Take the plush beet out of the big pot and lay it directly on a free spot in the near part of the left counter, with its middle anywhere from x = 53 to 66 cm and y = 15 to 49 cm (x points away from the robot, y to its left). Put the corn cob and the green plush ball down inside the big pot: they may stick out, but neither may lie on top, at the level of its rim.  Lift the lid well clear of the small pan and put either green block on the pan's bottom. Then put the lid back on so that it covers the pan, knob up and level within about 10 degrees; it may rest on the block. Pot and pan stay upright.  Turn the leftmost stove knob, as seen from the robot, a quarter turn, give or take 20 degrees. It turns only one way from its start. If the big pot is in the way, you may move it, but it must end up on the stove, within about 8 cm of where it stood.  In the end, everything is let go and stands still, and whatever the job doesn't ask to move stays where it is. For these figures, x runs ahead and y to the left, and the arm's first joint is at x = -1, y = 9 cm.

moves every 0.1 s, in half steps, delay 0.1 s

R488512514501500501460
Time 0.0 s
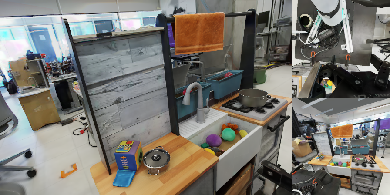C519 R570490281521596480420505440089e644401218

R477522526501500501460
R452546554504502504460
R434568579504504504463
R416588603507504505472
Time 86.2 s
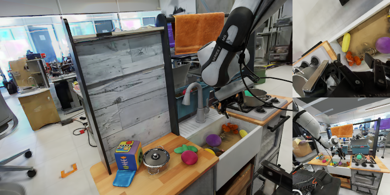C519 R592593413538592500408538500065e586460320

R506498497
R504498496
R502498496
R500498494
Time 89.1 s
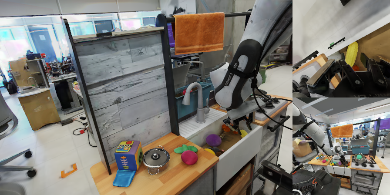C519 R604616410538593499407538500046e592476324

R513562523
R509548522
R503536519
R498526518
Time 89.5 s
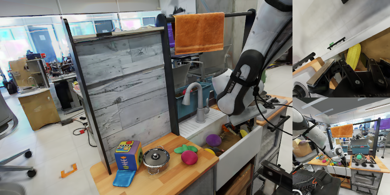C519 R606622410538593499407538500046e593482324

R496520517
R498518515
R498518513
R499516511
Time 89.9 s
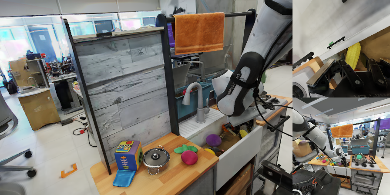C519 R606624411538593500407538500046e594483324

R497510511
R497504511
R498500507
hold
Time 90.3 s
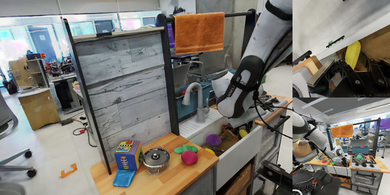C519 R606625413537593501407537498046e595486324

hold
hold
hold
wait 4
R500500497499500499460
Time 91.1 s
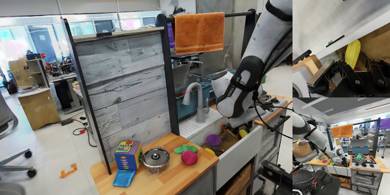C519 R606625413537593501407537498046e595487324

R500500497500500500460
R500500497500500500460
R500500500500500500465
R500498500500500500468
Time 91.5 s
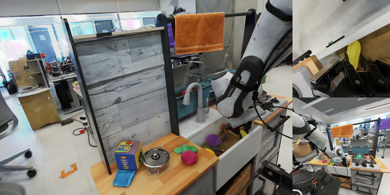C519 R606625413538593500407538498031e595487324

R500498500500500500468
R500498500500500500468
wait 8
R492478500
R483458499
R469422498
R456390494
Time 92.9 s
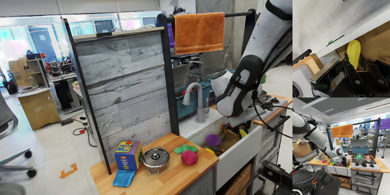C519 R605624414537593501407537498031e594485324

R454366488
R454352482
R485340489501506501490
R517332498504510504490
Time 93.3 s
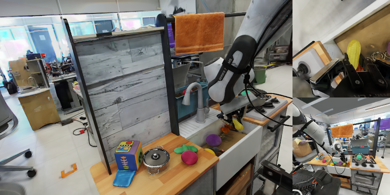C519 R597608416536593502407536499031e591473323

R557326513508516509490
R584322524511520512490
R611352545513522515490
R630384563513522518490
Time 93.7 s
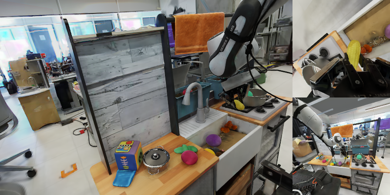C519 R603584423534594505406533507031e594456322

R641436578515520519490
R643476589516518518490
R621502592516514515490
R599514594515512513490
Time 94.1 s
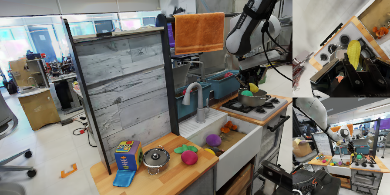C519 R626571433527596507405525519031e605450325

R567520583514508509490
R543520572512506508490
R516516550508504506490
R500512535506502503490
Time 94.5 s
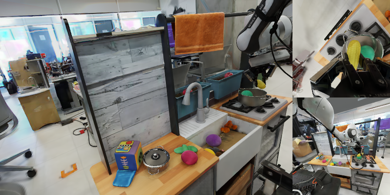C519 R639572442524597511405520526031e615456328

R492508524
R491504517
R494504514
R497502511
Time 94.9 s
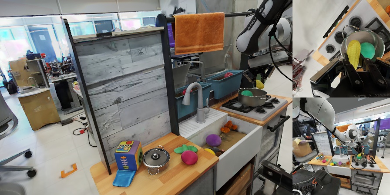C519 R639573445523596513405519526031e616459329

R497504508
R500504506
R503502503
hold
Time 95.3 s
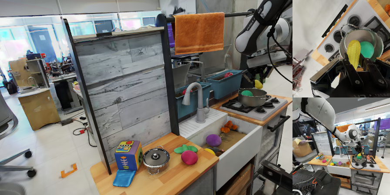C519 R638573446523596513405519526031e616460329

hold
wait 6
R499518499
R499538499
R499562501
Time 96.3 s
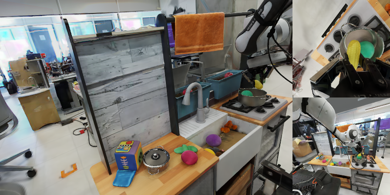C519 R638574446522597513405518526031e616462329

R501578504
R502578509
R502570514
R502558517
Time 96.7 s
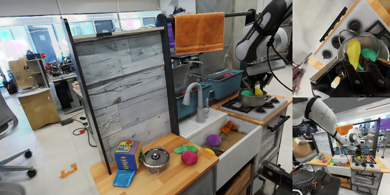C519 R638584444522597511405519526031e617468330

R500548518506498500490
R500532518506498500490
R500518518
R499510517
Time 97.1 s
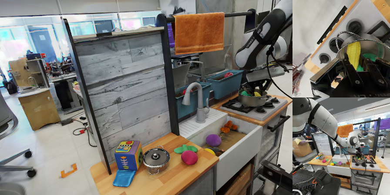C519 R638590444523597511405519526031e618474331

R499504514
R499504511
R498504510
R500504508
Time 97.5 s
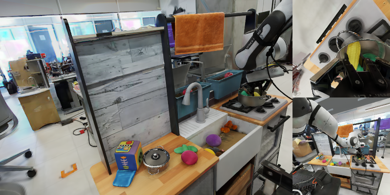C519 R638590445522597511405519526031e618475331

R498504507
R500504506
hold
hold
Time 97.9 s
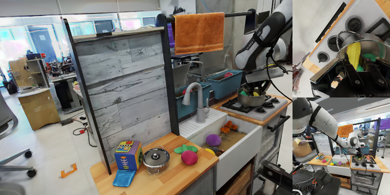C519 R638591446522597513405519526031e618476331

hold
hold
hold
R500498497500500500514
R500498497500500500507
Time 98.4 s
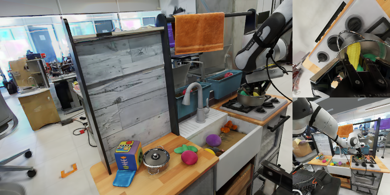C519 R638591446522597513405518526031e618477331

R500498497500500500507
hold
hold
R502500496
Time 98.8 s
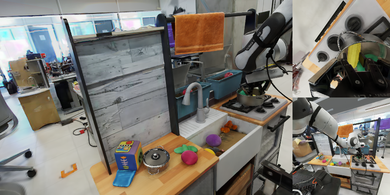C519 R638591447522597513405518526038e618477331

R502500496
R502500496
R502500496
hold
hold
hold
R500496497
R499496499
R499496499
R499496499
R499496499
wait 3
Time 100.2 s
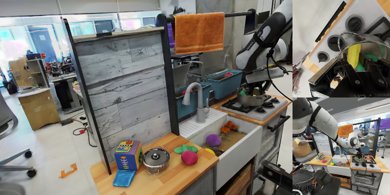C519 R638591446522597514405518526038e618476331

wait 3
R499482499
R499464499
R500438497
R500418497
R509418492507506505500
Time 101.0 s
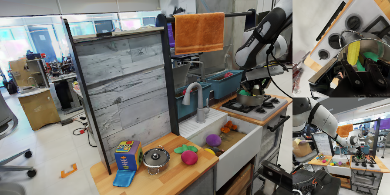C519 R638586447522597514405518527038e618472331

R518428484512512508500
R535454476522520512500
R547478468530526516500
R546500467528526516500
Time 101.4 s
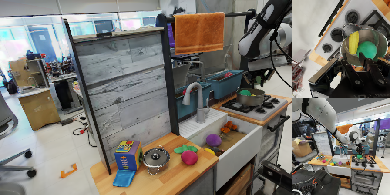C519 R640576448519596521406511533038e618461329

R541514468523522514500
R527522479514514509500
R515528489508508506500
R506530500506504503500
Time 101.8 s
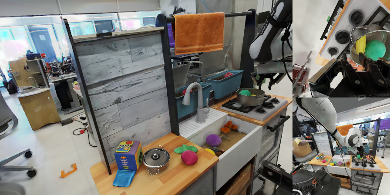C519 R646579443516595528410502543038e619455328

R504534507506502503500
R505538512507502502500
R509544516506502500500
R510538518
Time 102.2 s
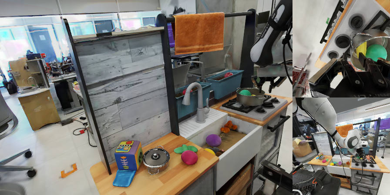C519 R645582441515595528410501544038e619456329

R512528522
R512516525506502500500
R510510529506502500500
R510508529506502500500
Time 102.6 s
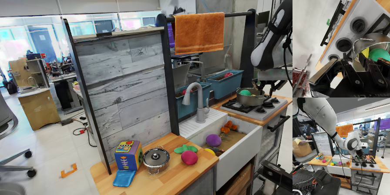C519 R645585440515595528410501544038e619458329

R510508529506500500500
R510508526
R507504526
R503500521
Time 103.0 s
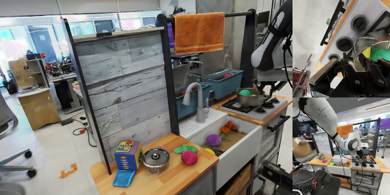C519 R646586441515595529411501545038e620459329

R498496515
R495494507
R496494501
R497496497
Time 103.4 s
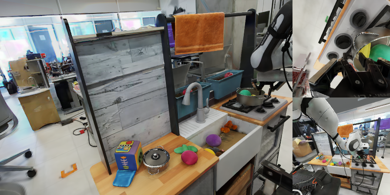C519 R646587444515594530411500545038e621462330

R500498494
R500498494
R500498494
R500498494
R500498494
R500498494
R500498494
R500498494
R500498494
R500498494
R500498494
R500496497
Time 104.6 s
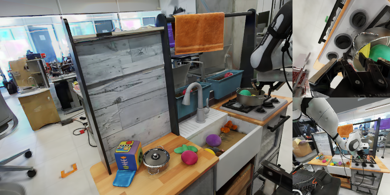C519 R646587444515594530410500544038e621462330

R500496497
R499496499
hold
hold
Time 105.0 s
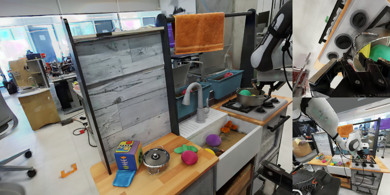C519 R646586443515594530410500544038e621461330

hold
hold
hold
hold
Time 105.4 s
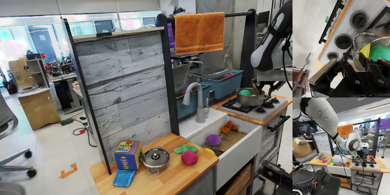C519 R646586443515594530410500544038e621461330

R501500501500502500462
R501500501500502500462
R501500501500502500464
R501500501500502500474
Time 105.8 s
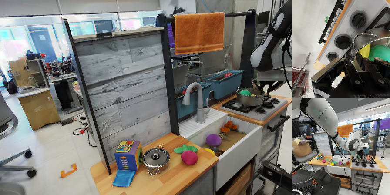C519 R646586443515594530410500544021e621461330

R501500501500502500483
R501500501500502500492
R501500501500502500493
R501500501500500500493
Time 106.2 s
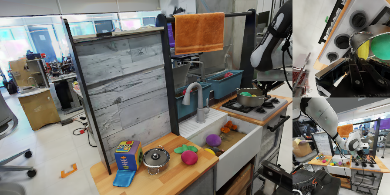C519 R646586443515594530410500544007e621461330

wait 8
R501486504500498500493
R502470509500494500493
R504470526500480500493
R508472541500464500493
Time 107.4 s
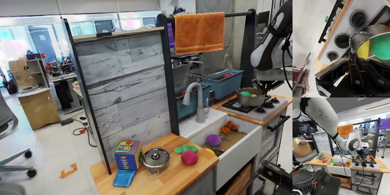C519 R646585444515594531410500544007e621461330

R508482557499450501493
R512490567499444501493
R515498570501446501493
R516506569503452500493
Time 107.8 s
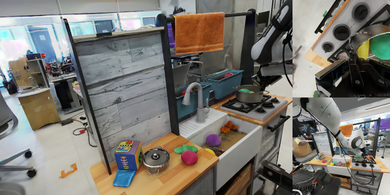C519 R646581449508594532403500523007e627462330

R511524554503464500493
R506536543503476500493
R504536531503486500493
R503532524503490500493
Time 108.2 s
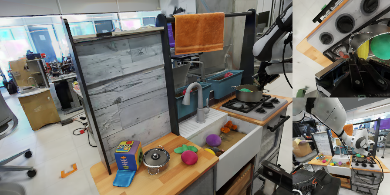C519 R648583455502595533400500508007e633469330

R502520520503494500493
R505510517503494500493
R506502516
R506500513
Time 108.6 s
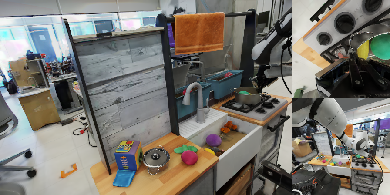C519 R647586456502594533400500506007e633474331

R507502510
R508502509
R507504507
R505504506
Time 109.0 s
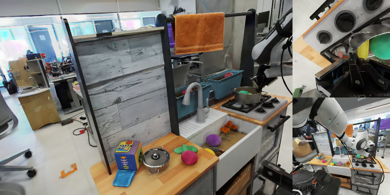C519 R648586457501594534400500505007e634475330

R501502504
hold
hold
hold
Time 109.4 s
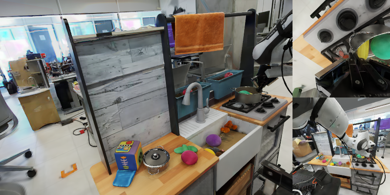C519 R649586458501594534400500504007e634476330

hold
hold
hold
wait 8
R502500496
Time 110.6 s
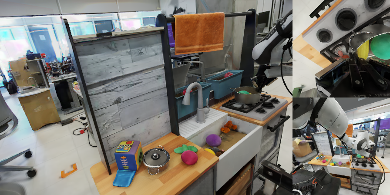C519 R648586458501594534400500504007e634476330

R503500497
R503500497
R503500497500502500514
R504500496500502500512
R503500497500502500512
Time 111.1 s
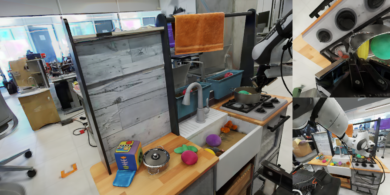C519 R648586458501594534400500504011e634476330

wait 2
R501496501
R500496500
R500496500
R499496501
hold
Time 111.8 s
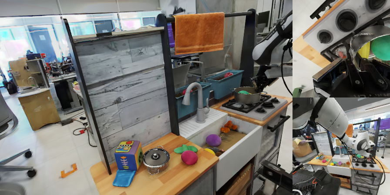C519 R648586457501594534400500504019e634476330

hold
hold
hold
hold
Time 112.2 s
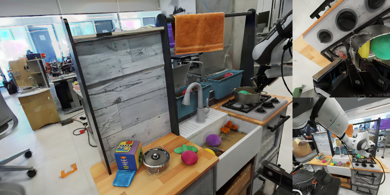C519 R648586458501594534400500504019e634476330

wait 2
R500480500
R500462500
R499440496500502500500
R496428490499506501500
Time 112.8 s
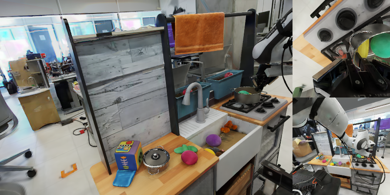C519 R648584458501594535400500505019e634473330

R487442471494518505500
R480462454491530508500
R467484428485548513500
R458498409482562516500
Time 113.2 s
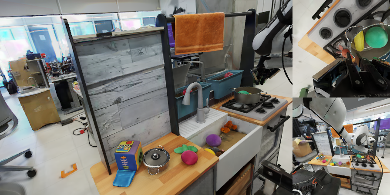C519 R647575456502594533401497515019e632463330

R451500396481572517500
R446498390479578519500
R447494391481578520500
R446494392481574520500
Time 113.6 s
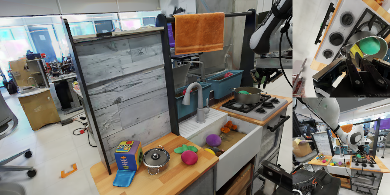C519 R641576443504597524414491550019e625453328

R454498404482564519500
R456500416482556516500
R465524443485540513500
R471546465490528509500
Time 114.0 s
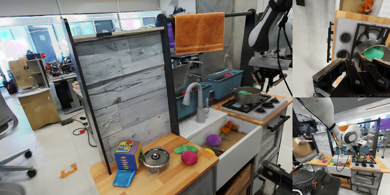C519 R636576431503599516437489577019e619446326

R476570489493514507500
R483586508496506504500
R483588520
R483582535
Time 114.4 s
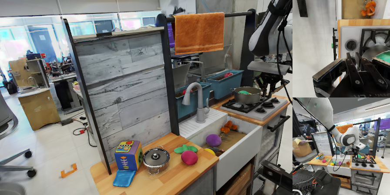C519 R636583425502599512446491584019e618447326

R481560539
R481540539
R481526536503496503500
R481518533501496504500
